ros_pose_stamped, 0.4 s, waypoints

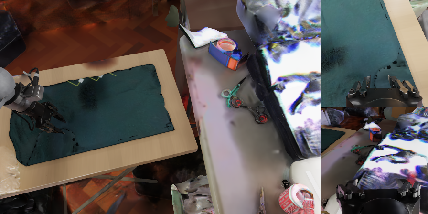R 426 -565 233, 72 39 -58, 50 -86 5, 88. L 600 331 60, 5 -34 -94, -100 2 -6, 41. Camera 115 0 940, 54 -2 -84, -3 -100 0
right_pose: {position: {x: 0.4260, y: -0.5647, z: 0.2329}, orientation: {x: -0.855, y: -0.242, z: -0.449, w: 0.099}}
right_gripper: {position: 0.0878}
left_pose: {position: {x: 0.5998, y: 0.3306, z: 0.0598}, orientation: {x: 0.685, y: -0.707, z: 0.142, w: 0.103}}
left_gripper: {position: 0.0408}

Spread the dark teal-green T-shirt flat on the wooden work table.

left_pose: {position: {x: 0.6084, y: 0.3308, z: 0.0249}, orientation: {x: 0.684, y: -0.707, z: 0.143, w: 0.105}}
left_gripper: {position: 0.0416}
